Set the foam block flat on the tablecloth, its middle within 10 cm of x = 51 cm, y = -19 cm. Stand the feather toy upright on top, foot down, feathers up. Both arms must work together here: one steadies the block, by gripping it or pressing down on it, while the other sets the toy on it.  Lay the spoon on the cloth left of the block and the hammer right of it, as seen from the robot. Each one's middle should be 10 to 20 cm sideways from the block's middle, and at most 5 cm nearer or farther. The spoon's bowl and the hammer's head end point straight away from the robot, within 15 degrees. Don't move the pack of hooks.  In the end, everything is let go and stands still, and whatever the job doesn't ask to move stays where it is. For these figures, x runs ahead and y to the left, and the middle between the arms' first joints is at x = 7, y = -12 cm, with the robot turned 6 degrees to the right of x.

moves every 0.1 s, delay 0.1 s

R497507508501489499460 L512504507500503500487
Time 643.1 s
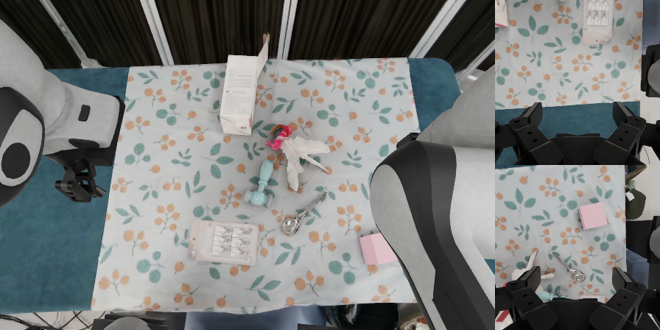C570 R567634288502600498491499400085e556548171 L442631299503600500494500400085e431549181

R494513516501478499460 L523509515500505500487
R490524525501459497463 L543517527500511500491
R487534530500446495472 L559524536499515500500
R485541531499438494481 L568531543498520500500
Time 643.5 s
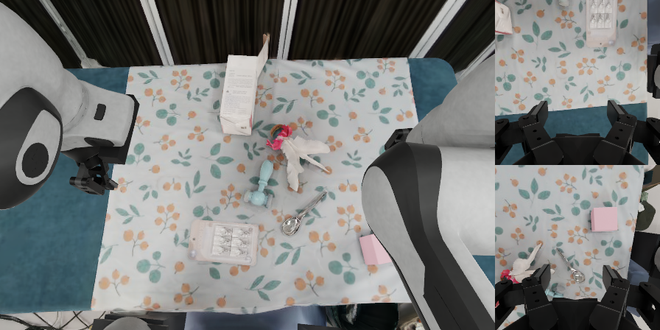C570 R564638295506600504531502405049e559546177 L453634305502600503483503401072e432546189

R484543529498434493491 L571534546497522500500
R485542525497432492500 L570538548497524500500
R485541522497431491500 L569540549497525500500
R485540517496430489500 L567542548497526500500
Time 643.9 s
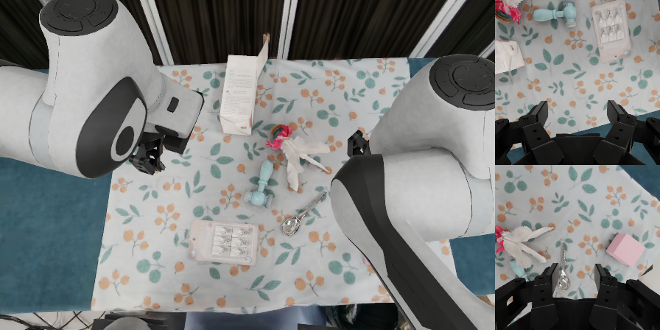C570 R560648302510599508579497439044e563543186 L470642316501600503463503407072e434542205

R484540514496430489500 L566544547497527500500
R484540510495431488500 L565547547497528501500
R484540507494431487500 L563550547497528501500
R484540503493431486500 L561553546498528502500
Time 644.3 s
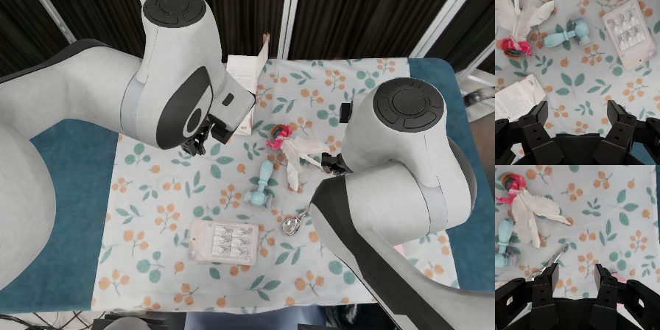C570 R555658306515598514599484505044e564542195 L489654327502600501440502420072e441542227

R483540500492431485500 L560556546499528502500
R483540496491432484500 L559558545499527502500
R482540493491432483500 L559559545499526501500
R482540490490433482500 L559560544499524501500
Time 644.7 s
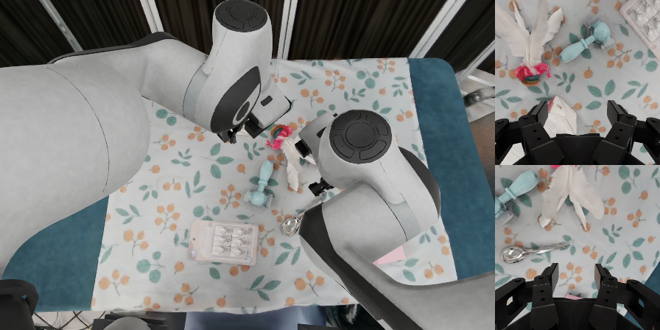C570 R550667306520596519568472568044e564541202 L506668337501600501420501439072e450549248

R482540487489433481500 L558561544499523501500
R482540484487434480500 L554557541499520501500
R481541481486434480500 L550553538499516501500
R479542478485435479500 L534537529500511500500
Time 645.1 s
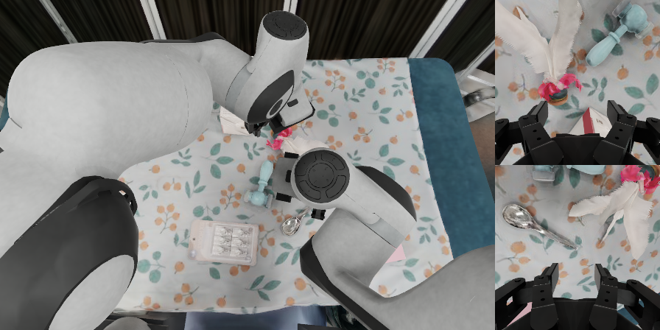C570 R546678303525593525503473596044e561541210 L521683347500600500410500456072e458560264

R477543475485436478500 L521523520500507500500
R477542474486442479500 L509512513500504500500
R478541473486449481500 L504504509
R484530481490466487500 L502502506
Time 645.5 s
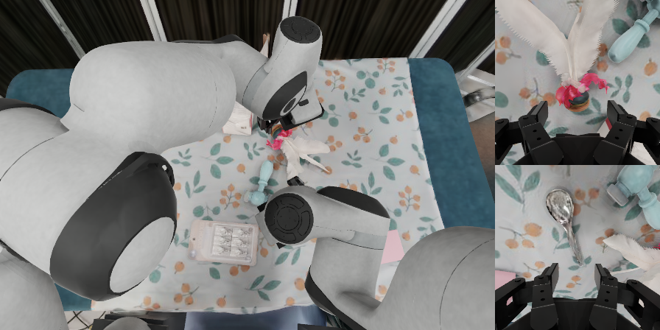C570 R540688296529591530443491582044e557541217 L526688351501600500408501460072e462566270

R491520489493480493500 L501503504
R496511496496490497500 L500505502
R498506500498494498500 L500506501
R498504501498496499500 L500504500
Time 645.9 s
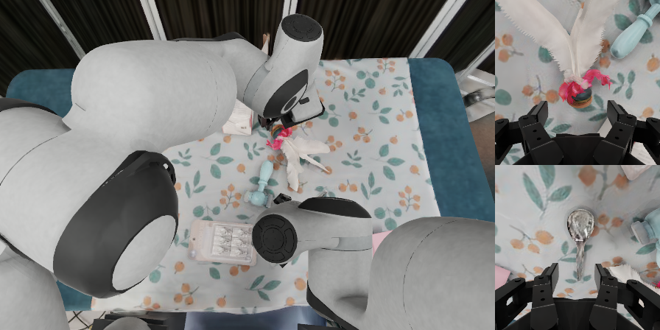C570 R538692293530591530431499572044e555542221 L526689352501600500408501462072e462567271

R498504501499497499500
R498504501
R498504501 L499498499
R498503501 L499498499
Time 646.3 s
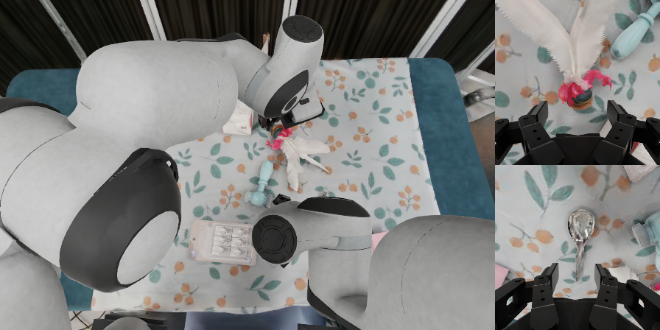C570 R538693293530591530429500571044e554542222 L526689352500600500408500462072e462568271

R499502501
hold
hold
hold
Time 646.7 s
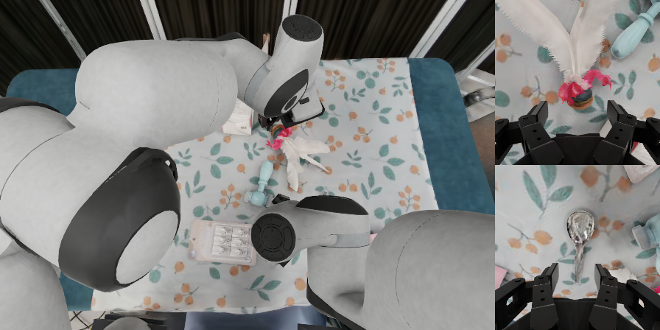C570 R537693293530591530429500570044e554543224 L526689352500600500408500462072e462568272

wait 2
R503509506500502501500 L496515499500503501500
R506519512500504501500 L492531499500505502500
R509528514500505501500 L495538500501504501500
R512534514499505501500 L499541502501501500500
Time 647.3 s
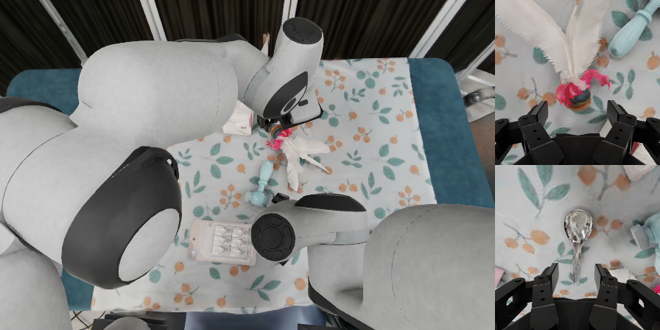C570 R538696295530590531430499571044e553544228 L525693352498600499406498465072e463569273

R510533511499504501500 L502536503
R508529508499503501500 L503529504
R505521506 L503519505502499498500
R503514504 L504512506503499498500
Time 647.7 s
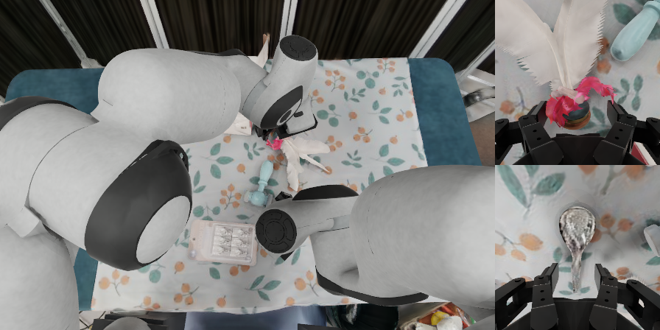C570 R540704297531590529431500572044e550547237 L524702351498600498406498466072e464573276

R502507502 L504507506503499498500
R502503501500501501500 L503504506503499499500
R502501501 L502504506
R502500501 L502504505
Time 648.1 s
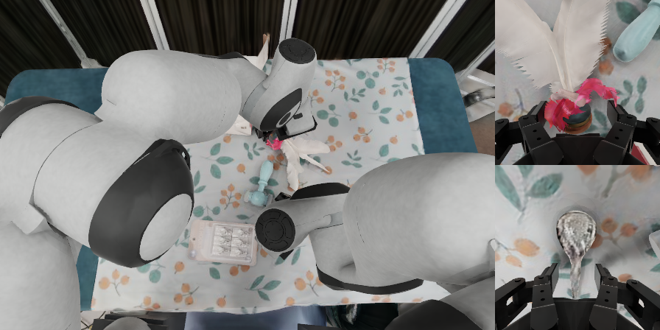C570 R540706297531591529430500572044e549549240 L525703351499600498406498466072e464574276

R502500501 L502504505
R502501501 L502505504
R503501501500501501460 L502505502501499500460
R503501501500501500460 L502504501501499500460
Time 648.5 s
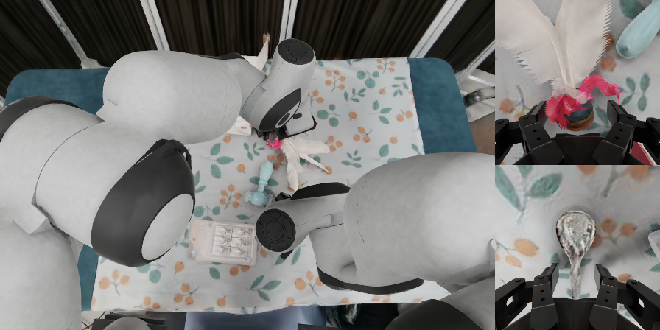C570 R540706297530591529431500572041e549549240 L525704352500600500406499465068e464574276

R502501500500501500460 L502501500500499500460
R501501500500501500469 L501500501500499500460
R500500500500500500478 L500499501500500500460
R500500500500500500487 L500499501500500500460
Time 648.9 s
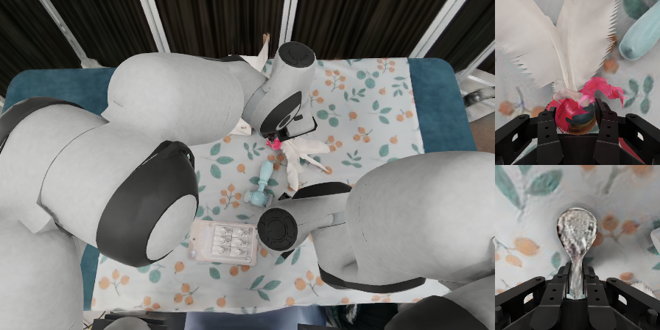C570 R541706298530591529431500573013e549549240 L525704352500600500406500465040e465575276

R500500500500500500488 L500499501500500500460
R500500500500500500488 L500499500500500500460
L500499500500500500460
hold
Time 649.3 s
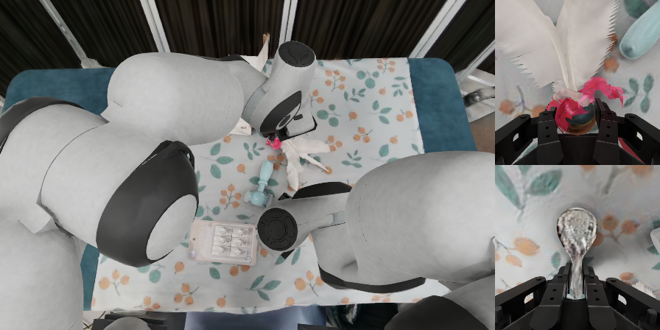C570 R541706298530591529431500573013e549549240 L525704352500600500406500465040e465574276

hold
L500480500498498499490
L499461499496497498490
L487441491490492496490
L474426482484489494490
L453428474481486491490
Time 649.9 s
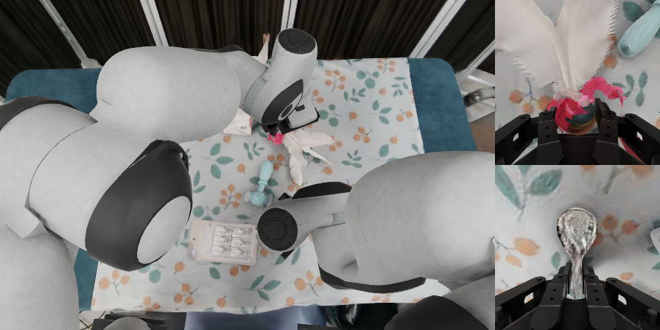C570 R541706298530591529431500573013e549549240 L523691353503600493410500456040e459569273

L436436470480484489490
L423456461479483487490
L417472453478482485490
L417485448478481483490
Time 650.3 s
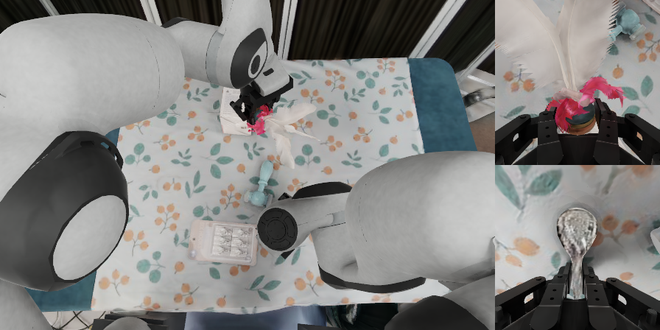C570 R541706298530591529431500573013e549549240 L504678349516596478419500441040e449561269

L419492447478481481490
R499489498499502499490 L422494447480480479490
R498477496499505499490 L424494449481480477490
R490462500500512499490 L426492452483479476490
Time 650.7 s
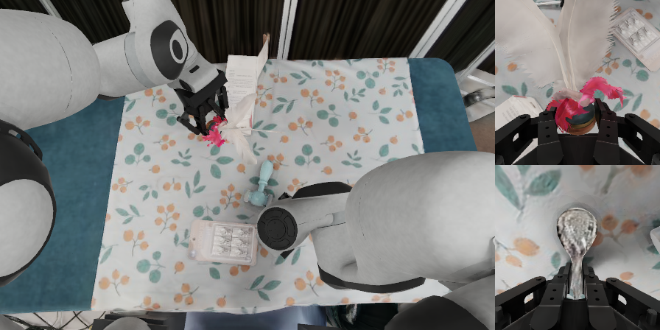C570 R541705298531591527434500575013e549548239 L478678338539585464435498424040e436556264

R482449502501517499490 L428491454485479475490
R471447505501527497490 L430490456487479474490
R463450505500535497490 L431490458489479474490
R453460509499543497490 L432489460491479473490
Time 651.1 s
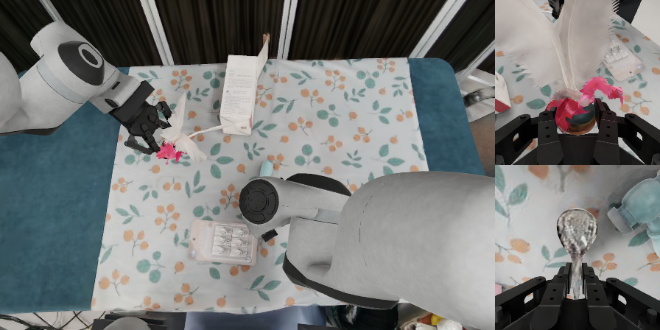C570 R533693302536591519457498590013e549546233 L452678327564567463453497412040e424555262

R447469513497548498490 L433490463493479473490
R442481516497553498490 L433492466495480474490
R438492518496556499490 L432495469496481474490
R435501518495558499490 L439496474498484477490
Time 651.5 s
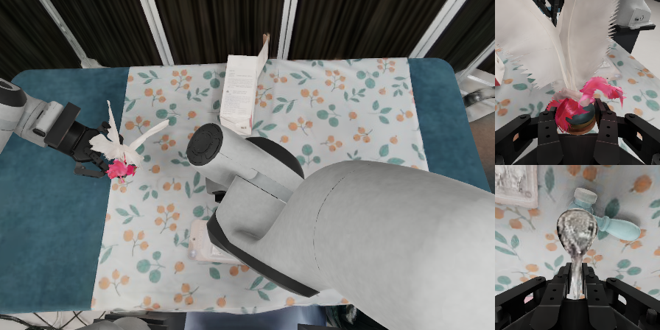C570 R514684308539592497516496599013e542549236 L424677313585546476475496403040e409558260

R433506518495559499490 L444495481500487479490
R431508518494559498490 L467495493501492485490
R429507518494558499490 L487494502502496489490
R425510519494558499490 L502494507503500493490
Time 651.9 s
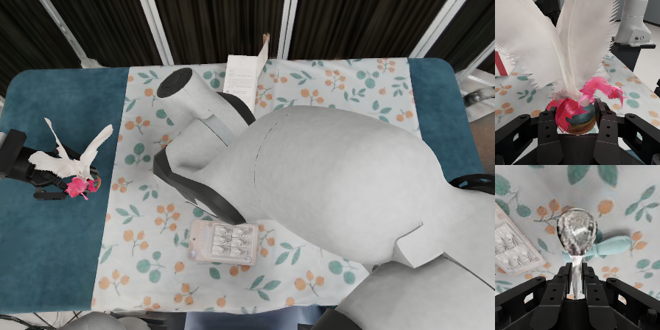C570 R496686315529592475570498571013e534559250 L411678308592536484484496401040e401562261

R423512519493558499490 L509492508503501494490
R424521519494555500490 L509491507504501495490
R426528521495551501490 L508492505503500495490
R444533514495541501490 L505494504503499496490
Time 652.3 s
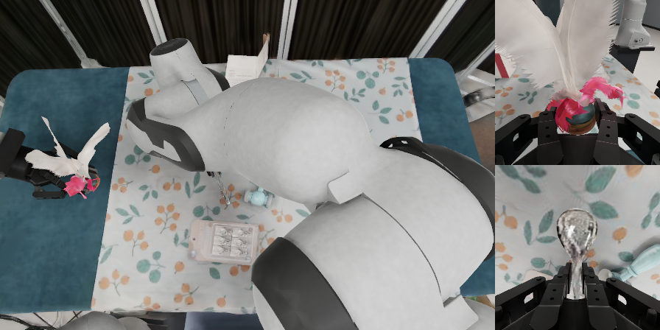C570 R478692321511592463596499527013e529569260 L412677309592534483483498402040e400563261

R459535509495532501490 L503497502502499497490
R474531502496522501490
R483525497497515501490
R486512496498507502490
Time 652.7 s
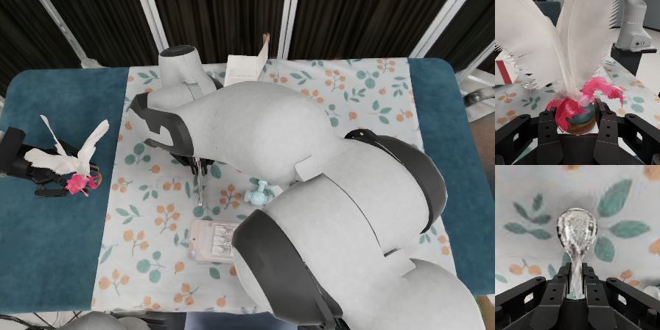C570 R472705323502591459600498500013e525578266 L413676310593532484483500401040e400563261

R486500498498502503490
R487496497498500503490
R487496497498500503490
R487496496498500503490
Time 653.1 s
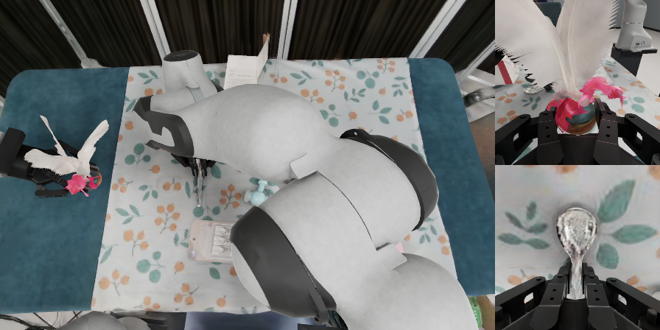C570 R471706324501591459600498498013e525580267 L413676310593532484483500401040e400563261

R488496496498500503490
R488496495498500503490
R489496495498500503490
R492496496498499502532
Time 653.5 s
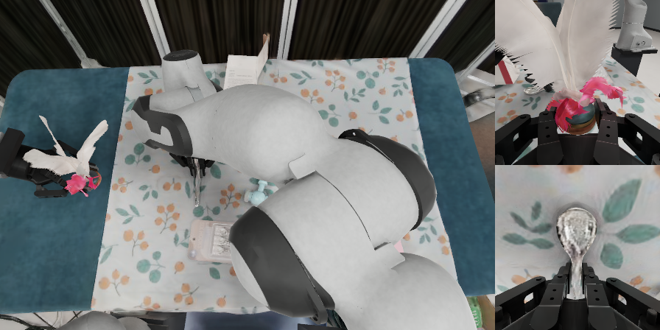C570 R469706323499591459600499497013e524581267 L413676310593532484483500401040e400563261

R496496497499499501532
R500497498499499501530
R502497499499499500522
R503498499499499500513
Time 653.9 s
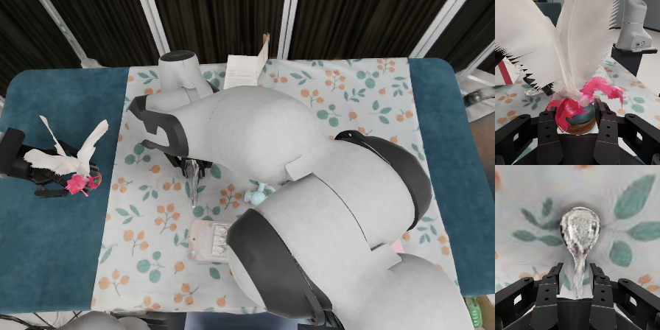C570 R467706323499591458600500497043e524581267 L413676310593532484483500401040e400563261

R503498499
R503498500
R503499500
R503499500
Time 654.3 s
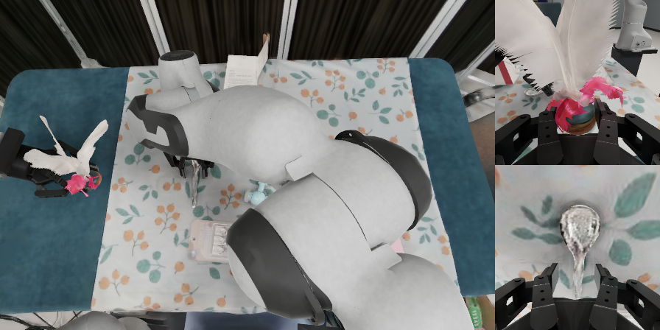C570 R468705323499591458600500498044e524581267 L413676310593532484483500401040e400563261

R502499500
hold
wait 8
R509484506502501499500
R518469512503503497500
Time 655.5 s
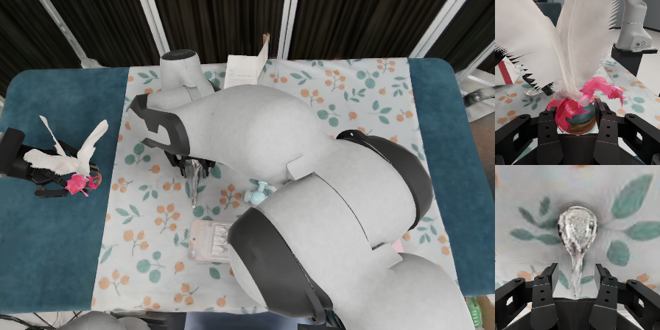C570 R468704324499591458600500497044e525578266 L413676310593532484483500401040e400563261

R540463514510506496516
R559463513516509495516
R571472501520512495512
R575481488522513495500
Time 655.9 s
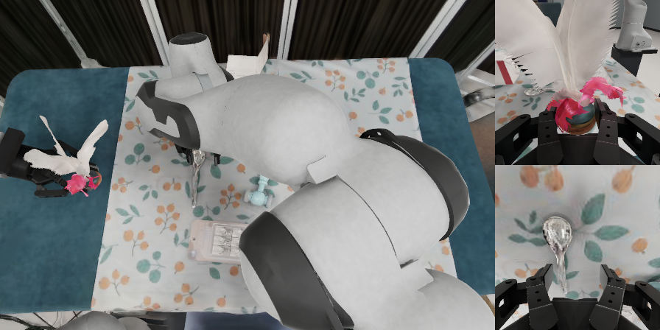C570 R480695330499595468600499492061e529571261 L413676310593532484483500401040e400563261

R579488479522514496500
R582492475523515496500
R580492475521514497500
R576492477519512498500
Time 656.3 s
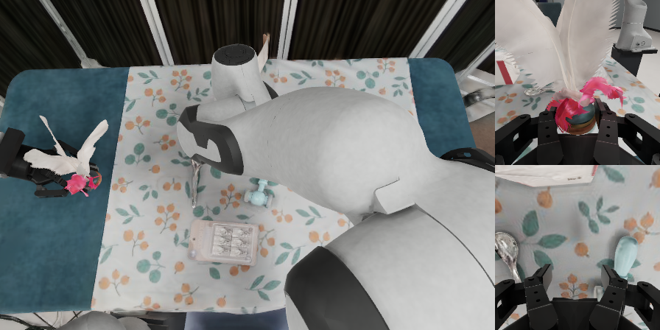C570 R503693328499599489598498479060e538557250 L413676310593532484483500401040e400563261

R550492481513509499500
R527493486508506500500
R508495491505503500500
R500497497505502500500
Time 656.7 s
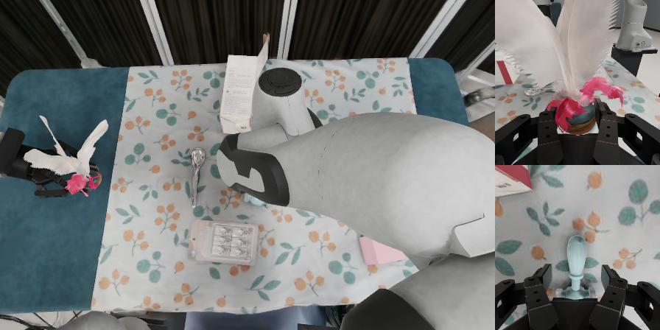C570 R516691324499600497596500473060e544551243 L413676310593532484483500401040e400563261

R498499499504502499500
R498500499504502499500
R498500498503502500500
R498500498
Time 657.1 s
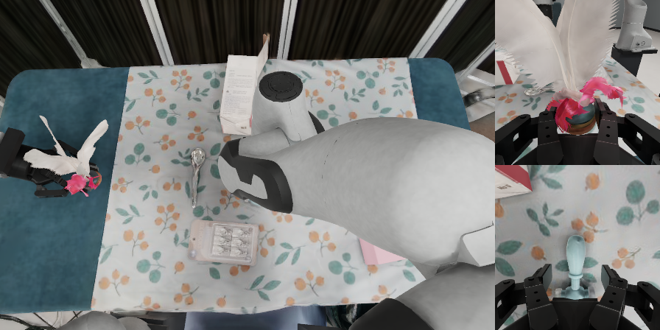C570 R516691323500600500596500472060e544551242 L413676310593532484483500401040e400563261

hold
hold
hold
hold
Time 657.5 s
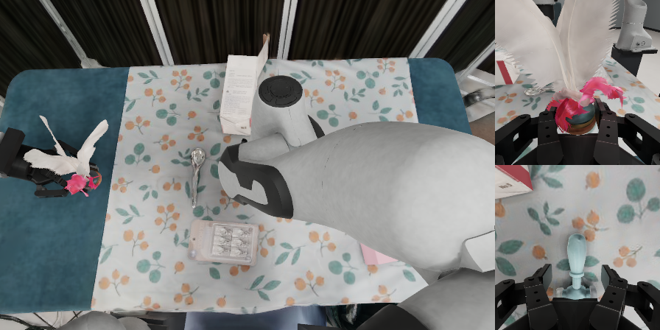C570 R515691323500600501596501471060e544551242 L413676310593532484483500401040e400563261

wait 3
R499513504500499500500
R498526506
R498536505
R499544504
R500541503
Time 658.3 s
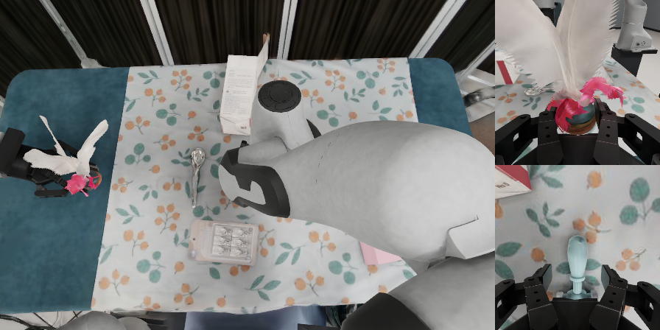C570 R515698323500600502596500471060e542553245 L413676310593532484483500401040e400563261

R500535504
R500525505
R499517506
R499511507499499501500
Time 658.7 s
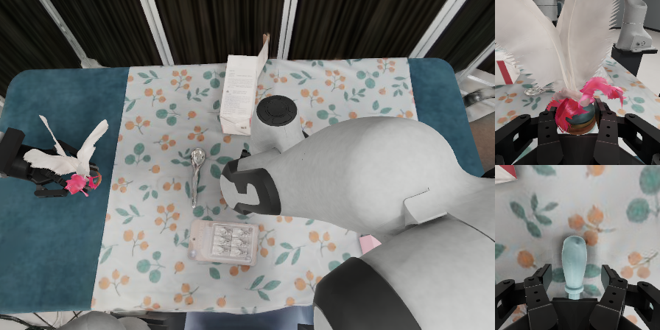C570 R516704322501600501596500472060e541556249 L413676310593532484483500401040e400563261

R498507507
R498506507
R498506507
R498506507
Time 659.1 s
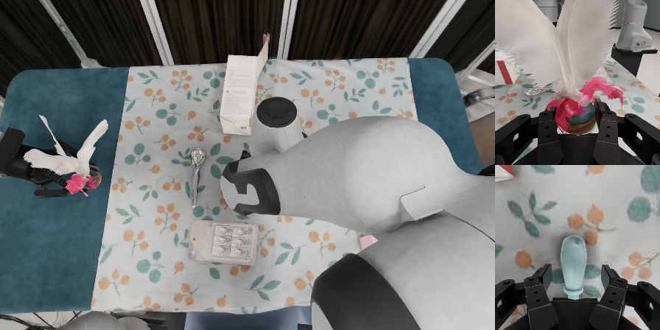C570 R516704322500600501596500472060e540556250 L413676310593532484483500401040e400563261

R499506507
R499506505499499500460
R499504503499499500460
R499502501499500500460
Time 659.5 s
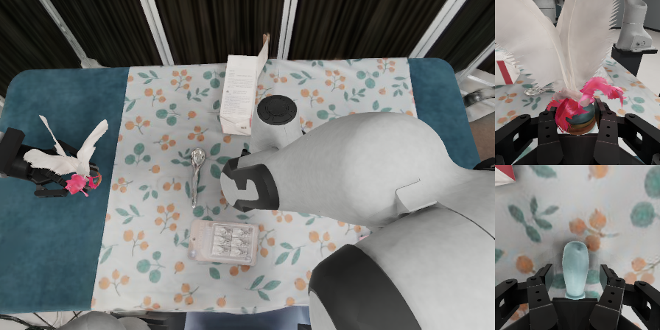C570 R516706324500600501596500472047e540557251 L413676310593532484483500401040e400563261

R499500499499500500460
R500499499499500500463
R500498498499500500471
R500499498499500500471
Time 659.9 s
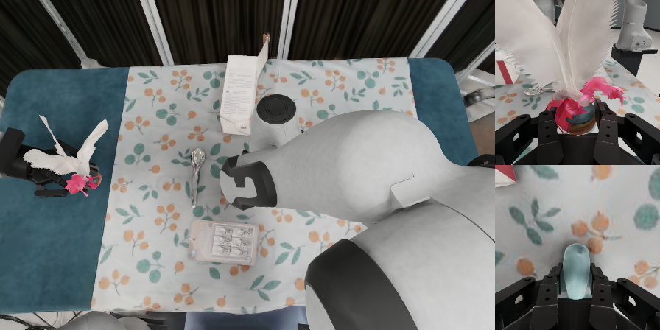C570 R515706324500600501596500472029e540558252 L413676310593532484483500401040e400563261

R501499498499500500471
R501498498
R501498498
R501498499
